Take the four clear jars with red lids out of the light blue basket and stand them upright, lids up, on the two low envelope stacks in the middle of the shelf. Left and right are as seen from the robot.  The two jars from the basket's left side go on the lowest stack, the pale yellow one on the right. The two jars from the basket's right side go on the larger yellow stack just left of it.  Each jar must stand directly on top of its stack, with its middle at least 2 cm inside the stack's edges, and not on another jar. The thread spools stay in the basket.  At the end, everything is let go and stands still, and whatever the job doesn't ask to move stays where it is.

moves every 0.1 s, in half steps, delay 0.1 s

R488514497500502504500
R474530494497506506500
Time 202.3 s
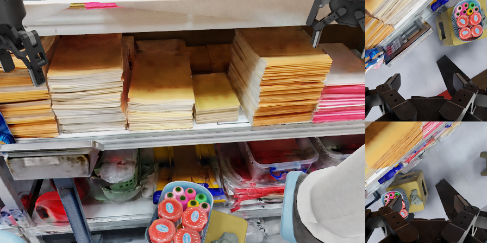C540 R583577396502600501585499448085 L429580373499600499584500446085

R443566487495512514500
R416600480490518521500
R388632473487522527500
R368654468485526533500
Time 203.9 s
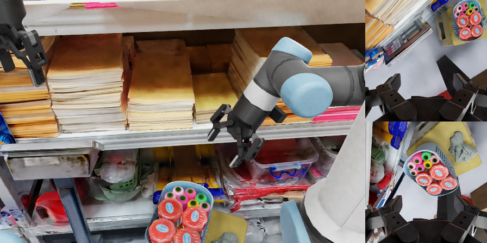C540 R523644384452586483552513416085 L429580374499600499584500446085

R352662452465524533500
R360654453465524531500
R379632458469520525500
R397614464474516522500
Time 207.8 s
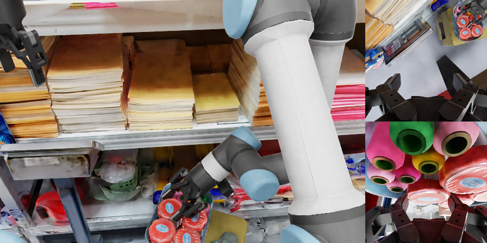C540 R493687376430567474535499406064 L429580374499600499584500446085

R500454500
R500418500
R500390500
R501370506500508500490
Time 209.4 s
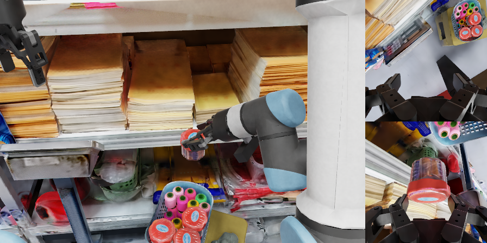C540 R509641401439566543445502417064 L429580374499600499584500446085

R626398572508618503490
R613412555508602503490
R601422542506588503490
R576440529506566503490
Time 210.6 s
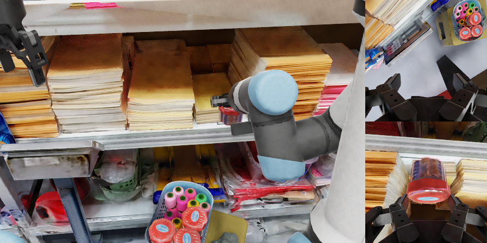C540 R535621415491563577401505484064 L429580374499600499584500446085

hold
hold
hold
hold
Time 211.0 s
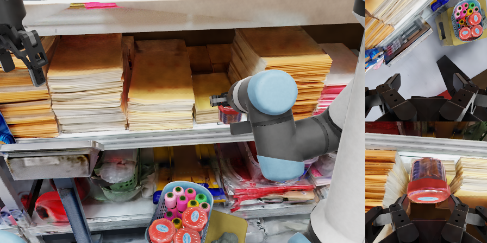C540 R534621415490563577401504484064 L429580374499600499584500446085

hold
R498504518
R494504538
R489504575
R484506605
R482508631
R478508647
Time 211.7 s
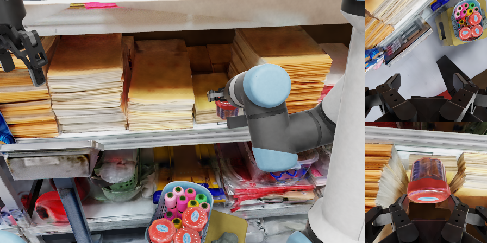C540 R533621421490563577401504484064 L429580374499600499584500446085

R477510655
R477510659498502500490
R480510653
R480510647
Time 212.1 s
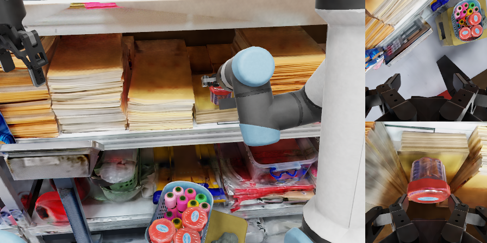C540 R530622441490563577401504484064 L429580374499600499584500446085

R484510625
R486510605
R491516573
R495522550
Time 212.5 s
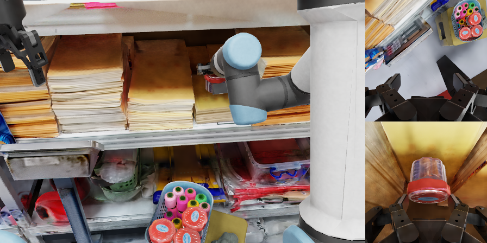C540 R527623456491563577401504485064 L429580374499600499584500446085

R499522530
R500520516
R503514510500500500521
R503510506500500500521
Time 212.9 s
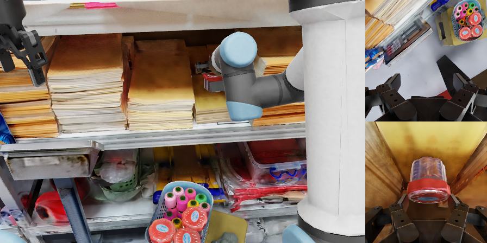C540 R526626461491563577401504485064 L429580374499600499584500446085

R504506504500500500521
R504502502500500500521
R502502502500500500521
R502500500500500500508
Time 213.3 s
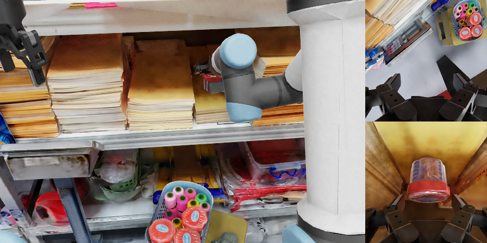C540 R526627461490563577401504485081 L429580374499600499584500446085

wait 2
R504484482
R506468462
R507456424500496500500
R508450394500494502500
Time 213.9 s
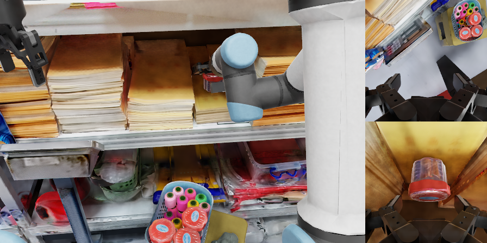C540 R527625460490563577401504485085 L429580374499600499584500446085

R508456352500490502500
R507464318500484504500
R499480297497476506500
R490494286497470506500
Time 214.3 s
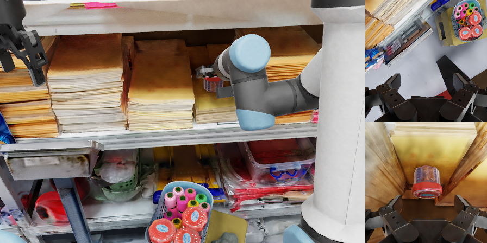C540 R528621444487563576402503481085 L429580374499600499584500446085

R464528290495454506500
R439556297494440503500
R415586315492426499500
R397608332492414497500
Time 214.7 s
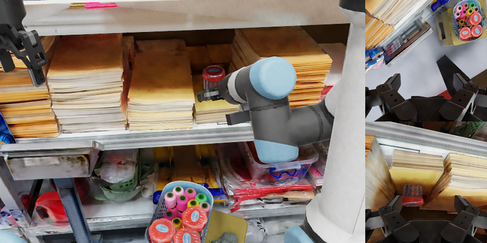C540 R526622423476564573405501468085 L429580374499600499584500446085

R388624341492408495500
R384634346492402495500
R388640347493400493500
R390644345493400493500
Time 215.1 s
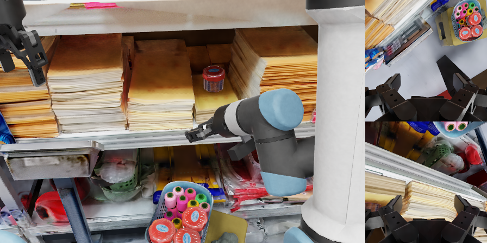C540 R512638401450567555426500433085 L429580373499600499584500446085

R398646342493398491500
R403648338495398491500
R415644341495400491500
R422640346497404492500
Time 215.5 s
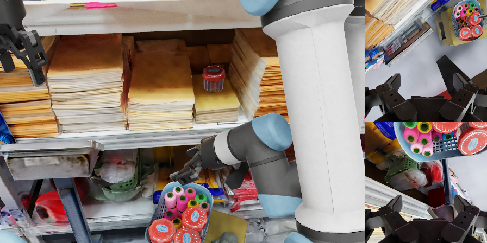C540 R501653385437571532455500410085 L429580373499600499584500446085

R436622365497416492500
R447608380499426494500
R462582408499444494500
R472562431498456496500
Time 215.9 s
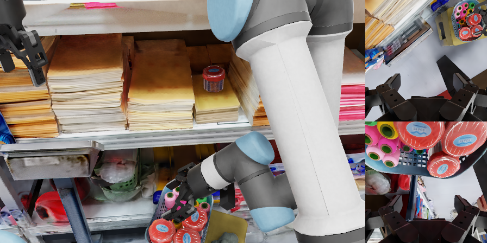C540 R492669368432573505492500400085 L429580373499600499584500446085

R484540454500472498500
R491524471500484498500
R496514484500492500500
R497508490
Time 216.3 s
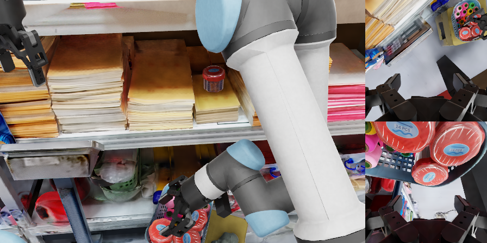C540 R489676360433574494510500400085 L429580373499600499584500446085

R499504494
R498502496
R498500496
hold
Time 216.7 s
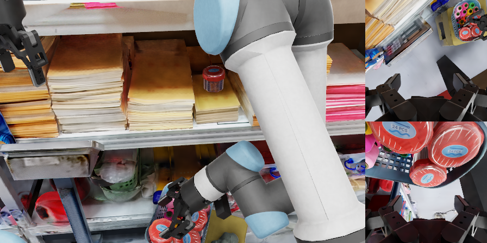C540 R488677360433574493511500401085 L429580373499600499584500446085

hold
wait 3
R500516502
R500534502
R500546502
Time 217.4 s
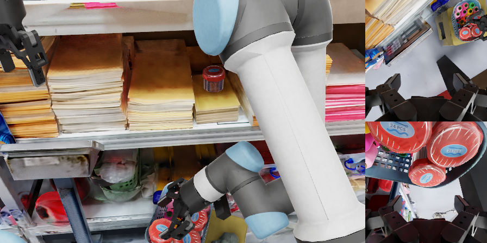C540 R488677359433574493511500401085 L429580373499600499584500446085

R500554502
R500554502
R500552500
R500542500
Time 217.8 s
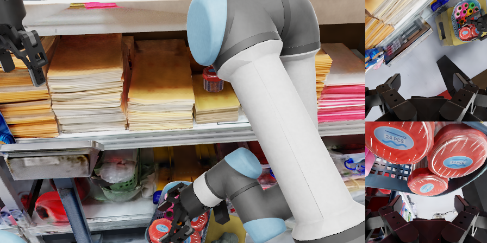C540 R488683360433574493511500401085 L429580373499600499584500446085

R500532500
R500520500500498498460
R500514500500498498460
R500508500500500498460
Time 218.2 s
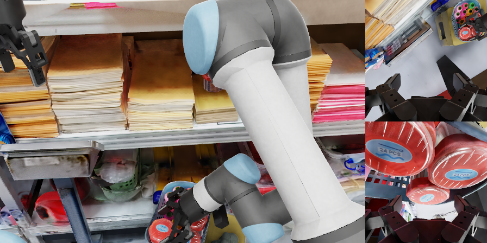C540 R488687359433574493511500401085 L429580373499600499584500446085

R502506500
R502504500500500500460
R502504500500500500460
R502502500500500500460
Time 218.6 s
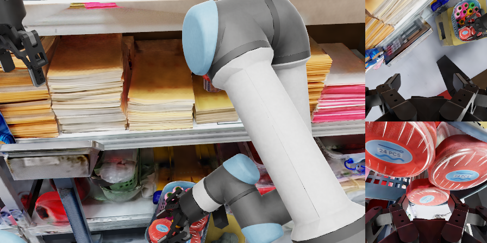C540 R488688360433574493511500401064 L429580373499600499584500446085

R502476500500500500460
R502452500
R502412500
R502382502
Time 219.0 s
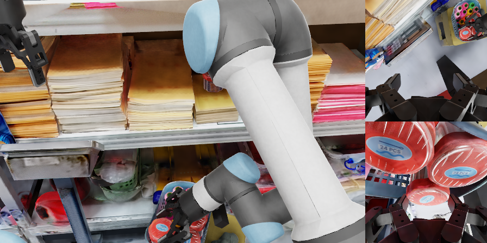C540 R488685359433574492511500401064 L429580373499600499584500446085

R505360513500508500490
R510350523500514500490
R526352561502542500490
R543358596502566502490
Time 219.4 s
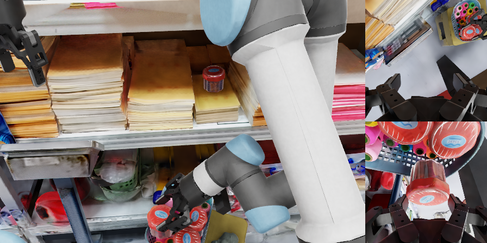C540 R488672360433574493510500400064 L429580373499600499584500446085

R564366631504592502490
R580372656504608502490
R597376668506618503490
R608376671506624503490
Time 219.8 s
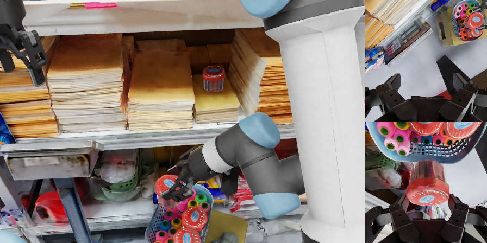C540 R494654375435574517476501403064 L429580373499600499584500446085

R621378668508626503490
R629378663508626503490
R634380651510622501490
R637384642508620501490
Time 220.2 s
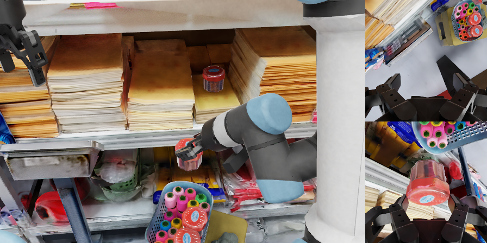C540 R506642392449574545436502423064 L429580373499600499584500446085

R625396618508606499490
R613408599506592499490
R588426573506570499490
R567444553504552498490
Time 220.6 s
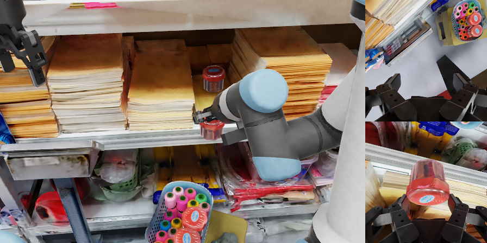C540 R523628410479572566406505466064 L429580373499600499584500446085

R543462532504534500490
R526476519502520500490
R515486511502512500490
R507490507
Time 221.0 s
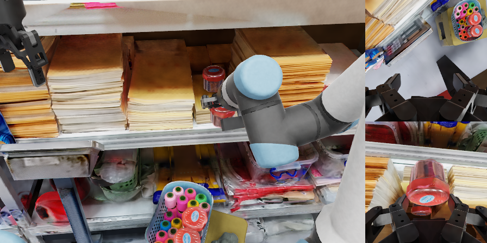C540 R529623415491571569402505482064 L429580373499600499584500446085

R504494504
R502494502
R502496502
hold
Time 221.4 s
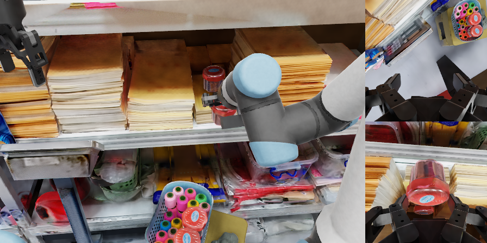C540 R530623415493571570401505484064 L429580373499600499584500446085

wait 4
R496502520
R492504539
R487508575
R482510605
